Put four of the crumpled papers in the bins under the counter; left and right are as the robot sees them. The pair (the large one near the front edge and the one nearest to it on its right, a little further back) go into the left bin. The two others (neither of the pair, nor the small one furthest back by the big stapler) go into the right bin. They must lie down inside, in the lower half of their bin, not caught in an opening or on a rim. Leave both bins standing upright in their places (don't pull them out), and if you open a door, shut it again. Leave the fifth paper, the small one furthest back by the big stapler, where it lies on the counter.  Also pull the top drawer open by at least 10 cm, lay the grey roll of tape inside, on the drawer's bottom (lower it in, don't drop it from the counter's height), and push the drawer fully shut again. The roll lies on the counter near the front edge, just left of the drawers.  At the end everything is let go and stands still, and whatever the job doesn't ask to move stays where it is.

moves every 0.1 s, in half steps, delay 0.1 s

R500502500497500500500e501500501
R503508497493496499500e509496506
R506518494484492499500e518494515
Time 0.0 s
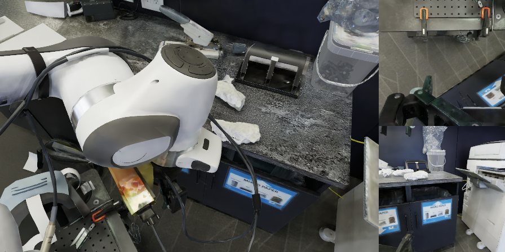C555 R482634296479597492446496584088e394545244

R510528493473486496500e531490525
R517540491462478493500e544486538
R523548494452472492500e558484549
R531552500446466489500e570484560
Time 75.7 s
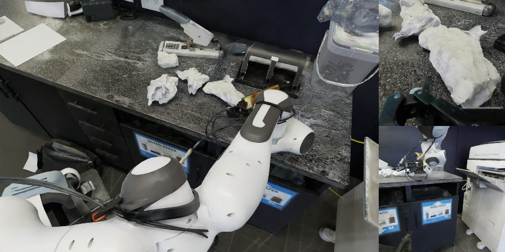C555 R547681406459542581590501544088e492610276

R509514520501506496500
R511510511501506499500
R513508507
R514508506
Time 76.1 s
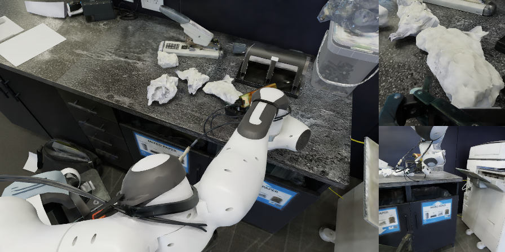C555 R546682408460542582590501544088e491611277

R511506506501504499460
R510506507501504499460
R507506507501504499460
R504504507501504499460
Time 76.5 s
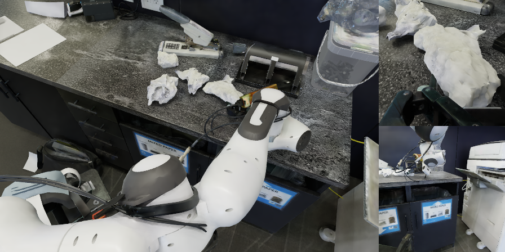C555 R547683408461542582590500543071e491612278

R503502506501502499460
R501502504501502499460
R500502503501500499460
R500502500500500500460
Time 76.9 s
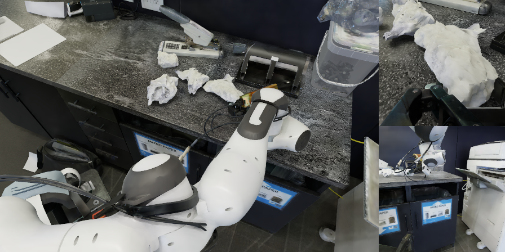C555 R548683409462542582591500542061e491612278

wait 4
R497482497
R496462493
R494436489
R491414483
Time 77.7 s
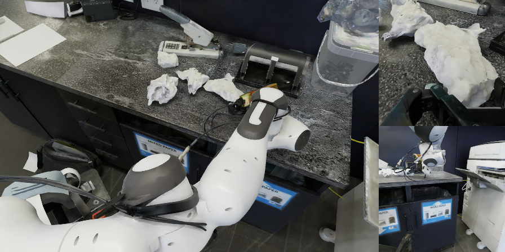C555 R548682410462541583591499542061e491612278

R490410476
R483416472
R479442473
R476464476
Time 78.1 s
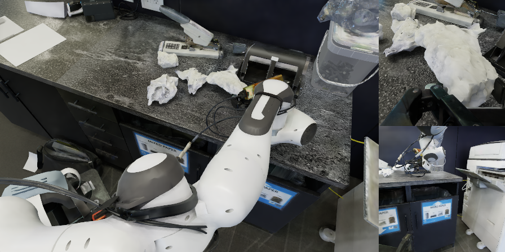C555 R550671409464541584591497541061e491607276

R476480479496498504490
R479486482
R481486482
R484484485
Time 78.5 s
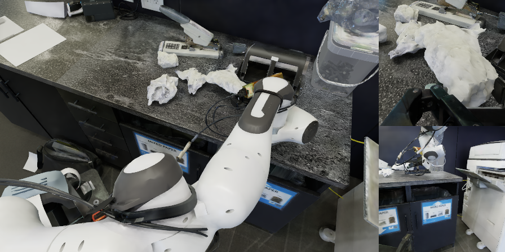C555 R548670408463542583591498542061e491605275

R487486490
R490490496
R494496500
hold
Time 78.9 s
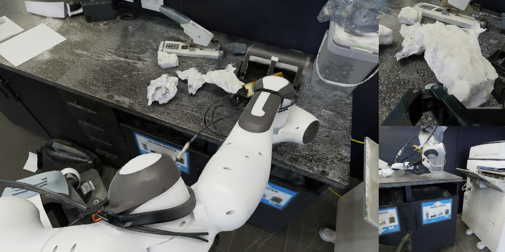C555 R547668406462542583591500542061e490602273

R501504501
R504504501
R504504501
R504504501
R504504501
R504504501
R504502501
R504502504
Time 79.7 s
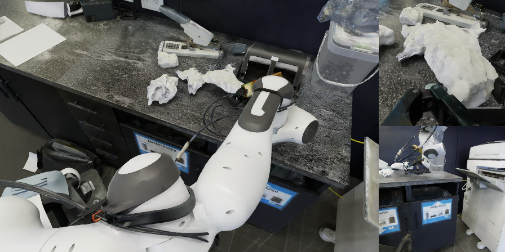C555 R546668406462542582591500542060e490601272

R504500504
R504500504
R503502486
R503504466503498500490
R498506436504496501490
R492508411504494501490
R487504417503494503490
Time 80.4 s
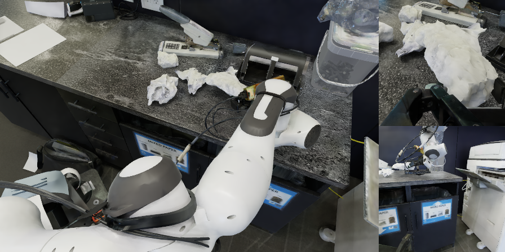C555 R548670401462541583591500541060e491601269

R478500411503492503490
R471494410504492501490
R467492405504492501490
R467488425504494501490
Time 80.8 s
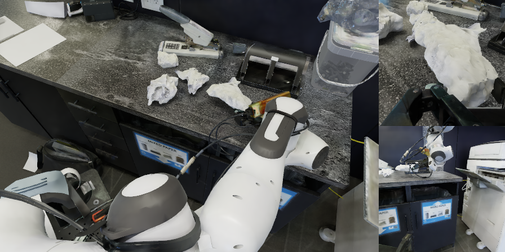C555 R549672390461540583591501542060e491600262

R466490421504494501490
R464492420504494501490
R464494408504494501490
R467490425504494501490
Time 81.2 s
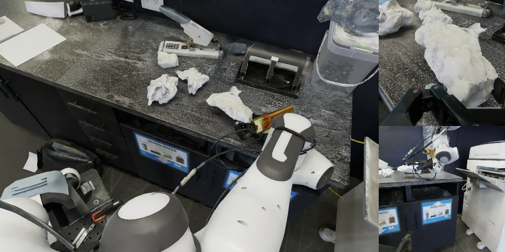C555 R548673377460537584591502542060e490598253

R466490421506494500490
R463490418506496500490
R461492411507496499490
R464490428506496500490
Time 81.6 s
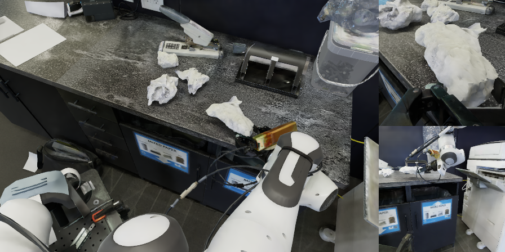C555 R547675366460535585591502542060e489596246

R463490424507496499490
R463492421507496499490
R460494413507498499490
R463490430507498499490
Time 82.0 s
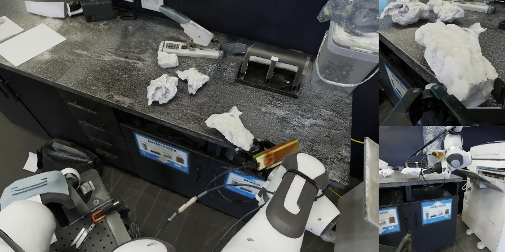C555 R546676355460532586591501542060e487595237

R463494427507498499490
R463496424507498499490
R461500417508498497490
R464498434506498497490
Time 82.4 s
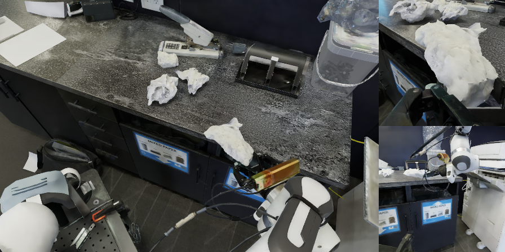C555 R544678342462529588592500540060e484594229

R467508431506500497490
R467518431504502496490
R467528422504502496490
R470520439
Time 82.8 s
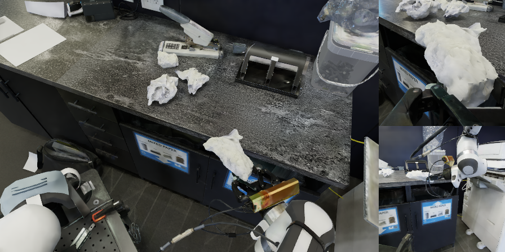C555 R543681332464527589593499537060e481595223

R474532444501502496490
R480542452500504494490e483510463
R483558452499508493490e484516465
R486546466499506493490
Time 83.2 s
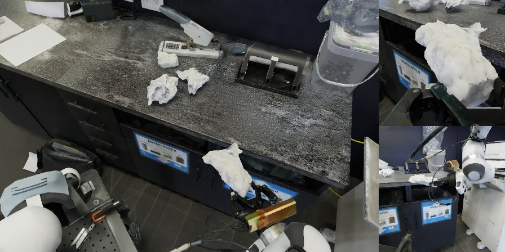C555 R542688323468527591594498534060e479595218

R491558477496506493490
R499568487491508492490
R506584491489510489490
R501564499491506492490
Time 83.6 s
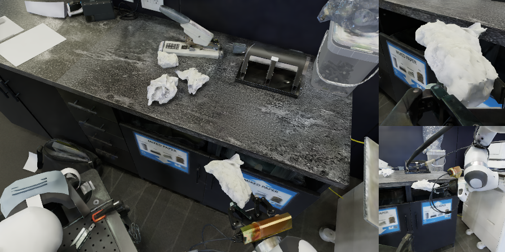C555 R543698317475531592596498526060e479599215

R509564514491508492490
R520566528489510492490
R526564534489510492490
R534556551490510493490
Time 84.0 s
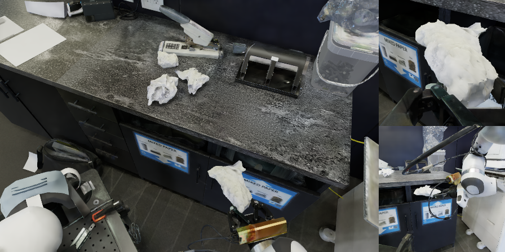C555 R545707317481535592598497521060e480603216

R546546565493512493490
R554538573494514494490
R557528582499514496490
R560520587501514496490
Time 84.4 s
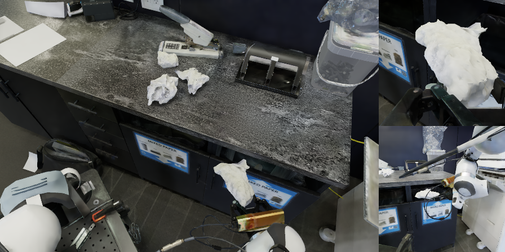C555 R551715326489540591599496514060e484608221

R563514593504516496490
R551506573504514496490
R551502576507514496490
R554500579507514496490
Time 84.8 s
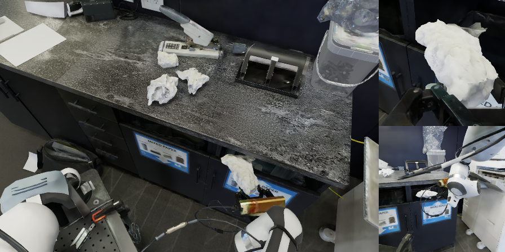C555 R558719337495540591600495508060e488614228

R559498589510514496490
R547498575508512494490
R550498580508512494490
R553498583508514494490
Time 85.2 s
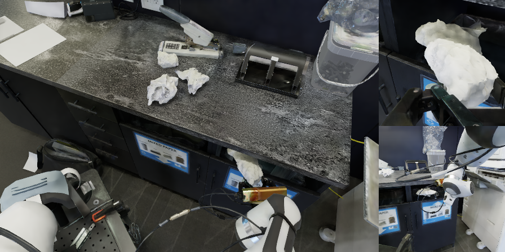C555 R563720345500539592600494503060e491619232

R559498589510514493490
R561498597511516491490
R564500600511516491490
R550498575510512493490
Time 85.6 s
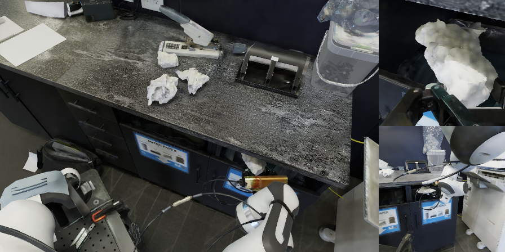C555 R569720357505536593600492497060e493626239

R547498561510512493490
R544496549508510491490
R537492534507510493529e502520535
R528492522506508494529e502510527
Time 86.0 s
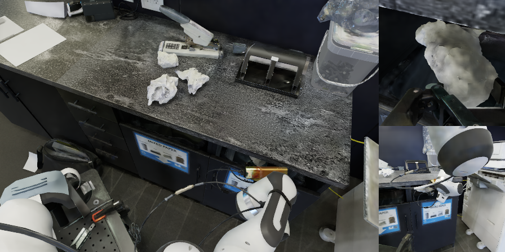C555 R573722366510533594599490493060e494631246

R521492515504506496529
R514494508501502496521
R509496506500500497512
R506496506
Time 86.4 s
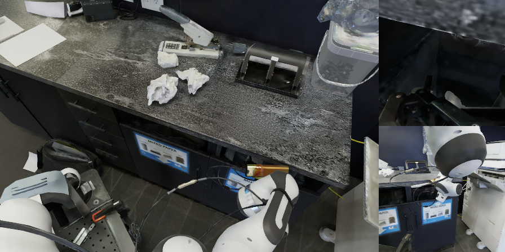C555 R576721367513531594599490490087e494632248

R503498506
R501498504
hold
hold
